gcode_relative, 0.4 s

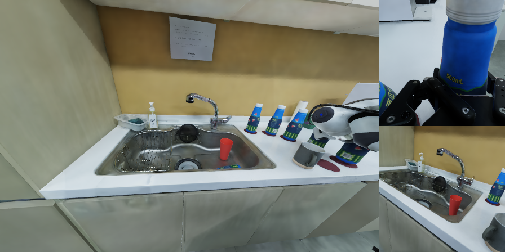R 450 -522 113, -4 -91 -42, -100 6 -3, 67. Camera 122 382 379, 89 -13 -43, -12 -99 5

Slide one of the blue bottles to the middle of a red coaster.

G91 G1 X0.3 Y-0.3 Z-10.3 A0.0 B0.0 C0.0 S26.8
